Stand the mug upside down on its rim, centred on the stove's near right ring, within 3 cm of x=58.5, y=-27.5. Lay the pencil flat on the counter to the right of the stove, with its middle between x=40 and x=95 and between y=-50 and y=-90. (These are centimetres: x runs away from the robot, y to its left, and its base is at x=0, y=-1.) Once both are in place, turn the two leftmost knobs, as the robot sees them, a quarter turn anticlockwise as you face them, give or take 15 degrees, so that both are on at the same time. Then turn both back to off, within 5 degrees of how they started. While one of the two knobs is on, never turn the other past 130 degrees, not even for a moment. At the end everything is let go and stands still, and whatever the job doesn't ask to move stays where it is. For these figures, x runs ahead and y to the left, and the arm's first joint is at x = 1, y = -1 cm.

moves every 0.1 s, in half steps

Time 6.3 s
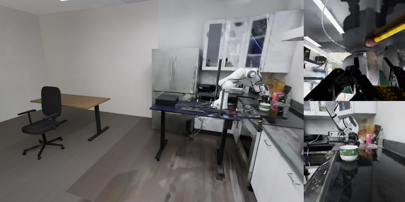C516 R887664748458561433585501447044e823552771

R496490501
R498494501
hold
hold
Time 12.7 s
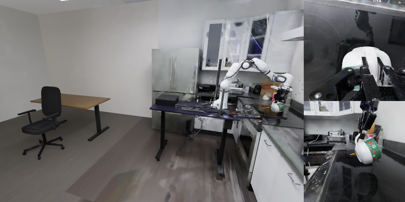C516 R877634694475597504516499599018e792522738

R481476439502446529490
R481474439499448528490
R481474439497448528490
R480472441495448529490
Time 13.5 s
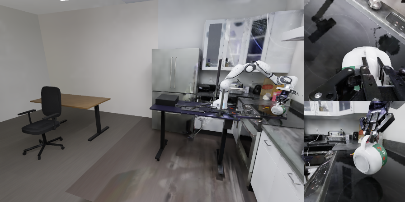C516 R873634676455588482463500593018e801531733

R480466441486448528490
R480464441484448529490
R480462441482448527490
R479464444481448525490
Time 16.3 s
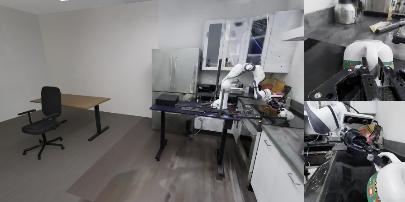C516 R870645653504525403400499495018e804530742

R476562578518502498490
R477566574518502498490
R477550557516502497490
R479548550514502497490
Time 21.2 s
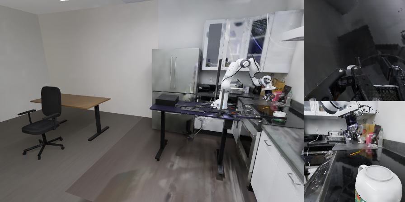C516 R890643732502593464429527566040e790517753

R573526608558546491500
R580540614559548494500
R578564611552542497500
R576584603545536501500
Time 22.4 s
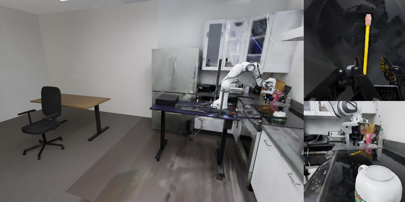C516 R906656760501600499454501589040e805528749

R511530502
R509530501
R507524502
R504514501
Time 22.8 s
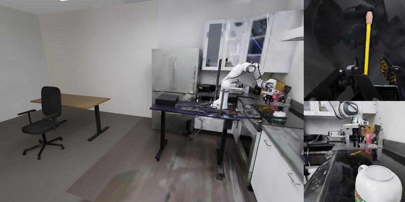C516 R907660760500600500455500589040e807531749

R502504499
R499496498
R497492499
R495494498
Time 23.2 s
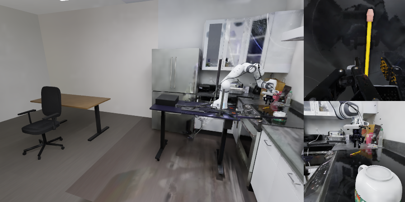C516 R908661761500600500455500589040e808532749

R493494498
R492494496
R492496496
R492496496
R493496498
R493496498
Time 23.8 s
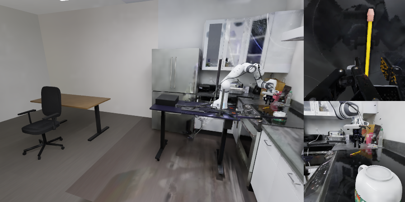C516 R908661760500600500455500589040e808532749

R493496498
R493498498
R494498500
R494500500
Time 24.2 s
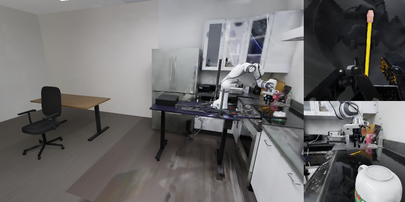C516 R908660760500600500455500589040e808531749

hold
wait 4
R502506499
R502512499
R502518499
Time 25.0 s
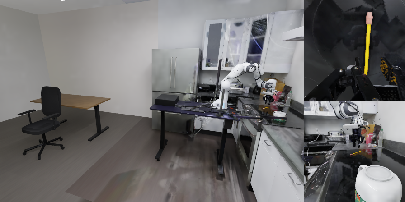C516 R907660760499600499455500589040e807531749

R504518501
R507520502
R510524503
R512530504
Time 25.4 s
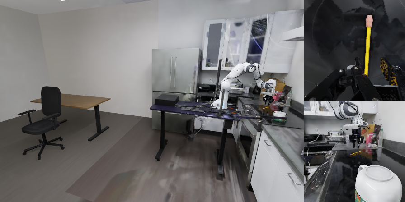C516 R906661760498600499455500589040e807531749

R513528506
R515532506
R517534507
R519536506
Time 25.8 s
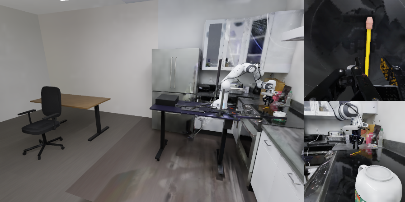C516 R905663759498600499455500589040e808532749

R520532508
R520532508
R520532508
R522534507
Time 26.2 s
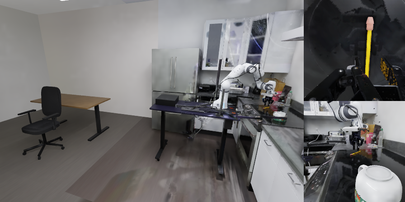C516 R905666760498600499455500589040e809533749

R522530507
R522532507
R522532507
R522534507
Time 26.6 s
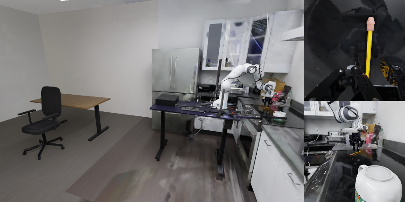C516 R905668760498600499455500589040e810534749

R522532507
R522532507
R523534507
R523536507
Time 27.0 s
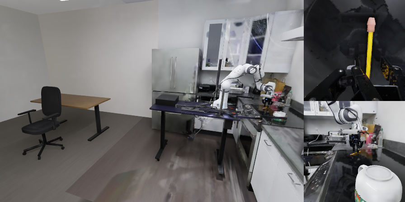C516 R904670760498600499455500589040e811535748

R523532507
R523532507
R525532506
R525534506
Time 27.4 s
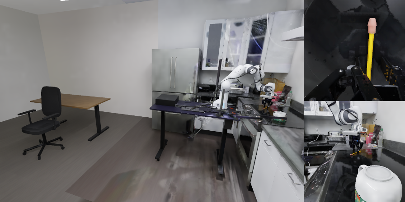C516 R904673759498600499455500589040e812536748

R526532508
R526534508
R526536508
R500500500500500500500
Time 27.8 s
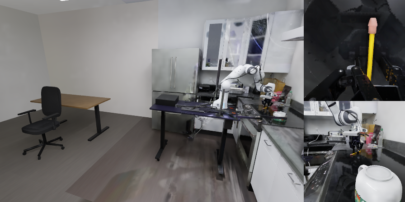C516 R904673759498600499455500589040e812536748

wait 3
R500498500
R500496500
R500496500500500500460
R498498501500500500460
R498498501500500500463
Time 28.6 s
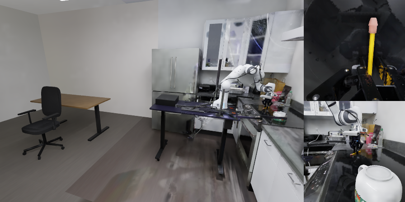C516 R904673759498600498455501589026e812536748

R498500501500500500474
R499500503500500500484
R501500502500500500494
R501500502500500500494
R501500502500500500494
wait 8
R498482494
R494464489
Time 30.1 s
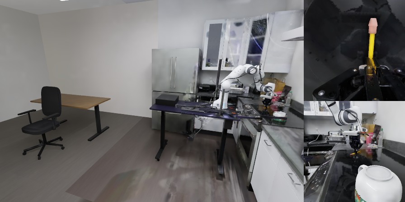C516 R904672759498600498455501589006e811535749

R490434482
R483412476
R474386467
R463370460
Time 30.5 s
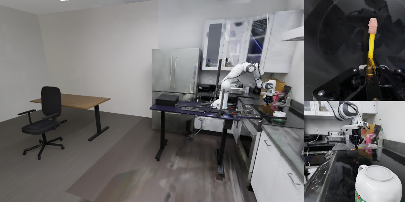C516 R904660755498600496456502590006e805529749

R451370443505496502494
R439374428504494501494
R426398409504494501494
R418418397504494501494
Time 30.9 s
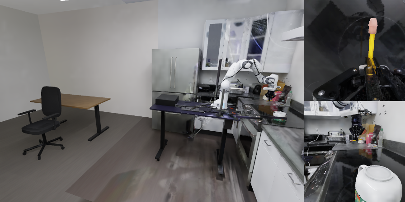C516 R898643745498600497456502590006e794520749

R413444388504492501494
R411460383504492501494
R412470380504492501494
R414472379504492501494
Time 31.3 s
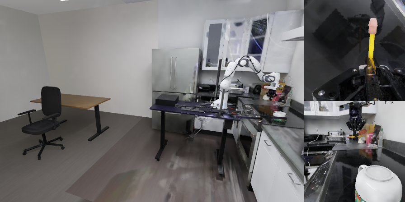C516 R884634723498600497455501589006e782514749

R416470379504490499494
R419470380504490499494
R419468380504490499494
R421468381504490499494
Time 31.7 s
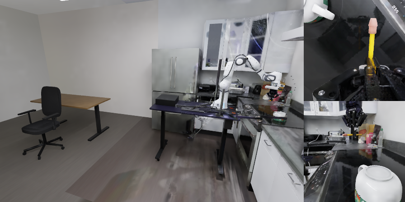C516 R872630703497600497453501588006e775511749

R423468381504490499494
R425470380504490499494
R427472379504490499494
R429472379504490499494
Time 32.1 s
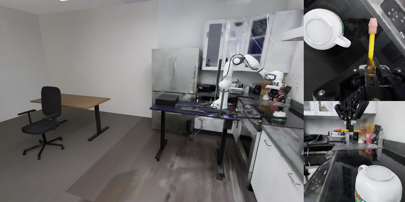C516 R860626686497600497451501587006e771510748

R432470375504490499494
R436468374503490497494
R439468371503492497494
R440470368503492497494
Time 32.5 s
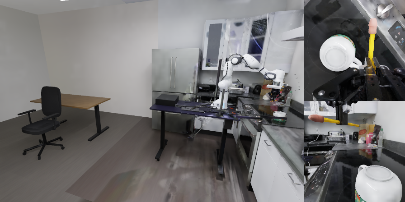C516 R846621665497600496450502586006e768510745

R443474365506492498494
R446480362506492498494
R452488354506492498494
R454494349506492498494
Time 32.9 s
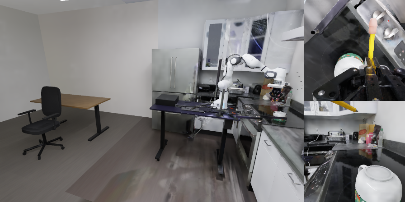C516 R833615646497600496449502586006e767511740

R457498345506492498494
R459502343506492498494
R462504340506494498494
R463506337506494498494
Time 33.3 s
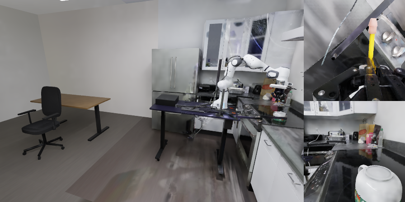C516 R824613628497600496448502585006e769515731

R464510335506494498494
R465514332505494496494
R468518333505494496494
R471520335505494496494e531618369
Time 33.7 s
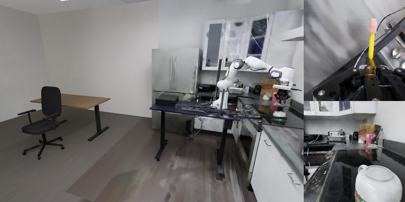C516 R815611605497600497448501585006e771524716

R473532340505494496494e528632368
R474542344503494497494
R482578367503494497494
R486610386503494497494
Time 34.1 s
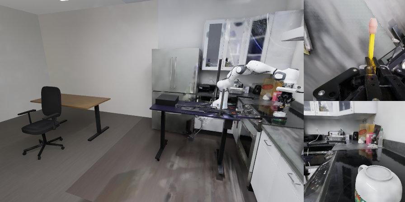C516 R809615587496600497448500585006e774537703

R496638421502494495494
R503654446502494495494
R508656463500496494494
R509652471498496494494
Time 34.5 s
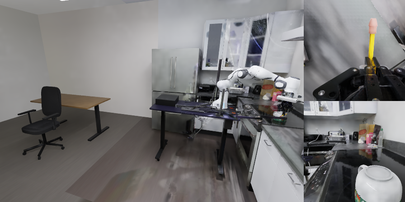C516 R808634582495600499447498585006e775548696

R507644478498496494494
R507640485498496494494
R509628489497496492494
R507618489499496492494
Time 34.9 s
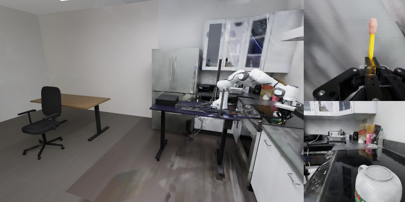C516 R808652581495600499447498585006e777555693

R508604491499496492494
R508594491499496492494
R508584491497496492494
R508580491497498492494
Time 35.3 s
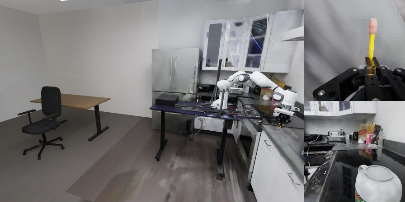C516 R808661581495600499447498585006e777559691

R508572491499498492494
R508568491499498492494
R508562491499498492494
R509558489499498492494
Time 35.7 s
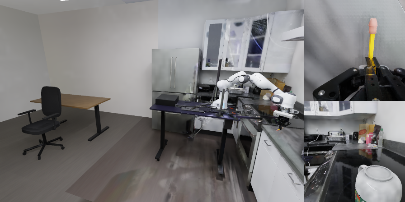C516 R808668582495600499447498585006e778562690

R509554489497498492494
R508552487497498492494
R508544487497498492494
R509538489499498492494
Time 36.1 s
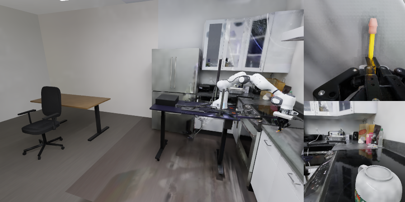C516 R808671582495600499447498585006e778563690

R509532489499498492494
R508530487499498492494
R508530487499498492494
R508530487499498492494
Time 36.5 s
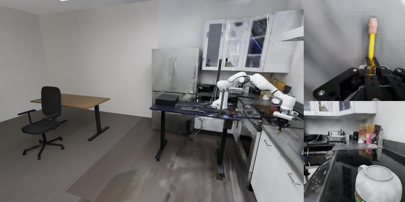C516 R808672582495600499447498585006e778563690

R506528487497498492494
R502520489
R499510492
R499508498
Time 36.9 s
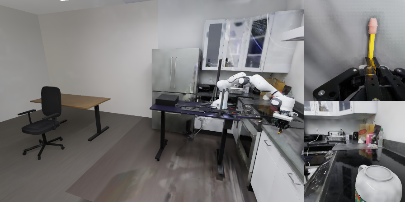C516 R809674580498600498446501584006e777566689

R501508502
R501508504
R501508504
R501506504503500501524
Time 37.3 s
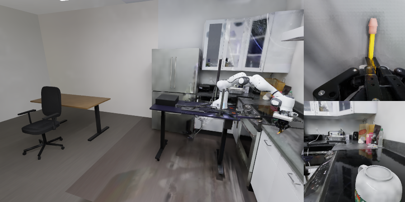C516 R809674580499600498446501584007e777566689

R501502504503500501524
R501500504503500501523
R498496507503500501513
R496478508
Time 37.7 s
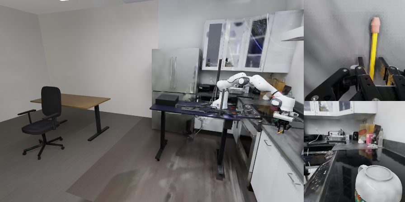C516 R810674579499600497446502584030e777567689

R494458508
R494424508
R494390508
R493352511
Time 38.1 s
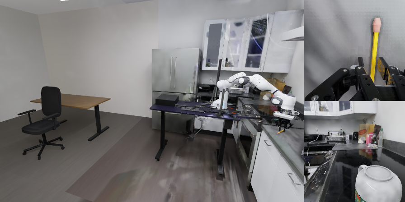C516 R810669578500600497446503584030e777564689

R490324514
R486310515505500502506
R485308518506500504506
R484312520506500504506
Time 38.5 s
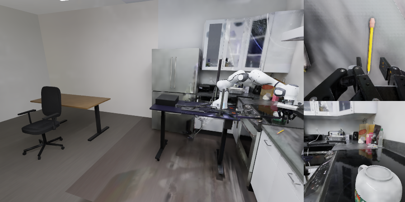C516 R811644577500600497446503584036e775556692

R484316520504500505500
R494330544504500505500
R502342567504502505500
R519382610504502507500
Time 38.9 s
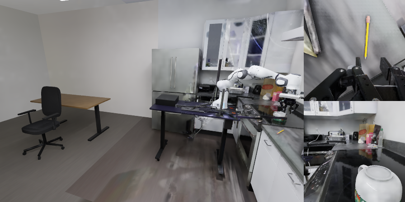C516 R813622579502600496445504583038e775547696

R531418646504502507500
R538454677505504509505
R535474689503506509505
R527484694503508508506
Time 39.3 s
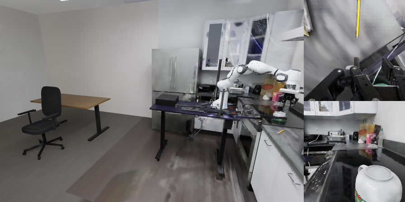C516 R824616597501600499444502583043e776533708

R519488697501512508500
R512492695499518509500
R509494692498522507500
R506498690498526507500
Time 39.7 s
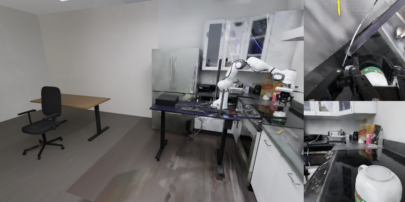C516 R833618621501600501449500586045e775522722

R504500689496530508500
R498506685496532508505
R497510683496534508505
R494514680496536506500
